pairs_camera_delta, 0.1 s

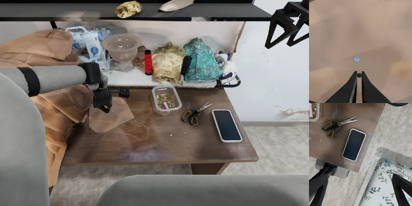R 353 -168 426, -15 58 80, 93 -19 31, 89. L -209 32 670, 0 69 72, 22 70 -68, 6. Base. Camera 527, 1 -69 -72

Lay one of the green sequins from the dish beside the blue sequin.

R: position x=+0 y=+0 z=+0 rotation rx=+0.0 ry=-0.1 rz=+0.0 | L: position x=+0 y=-2 z=+2 rotation rx=+0.4 ry=+0.3 rz=+0.3 grip=+11 | base forward=+0 left=+0 turn_left=+0.0
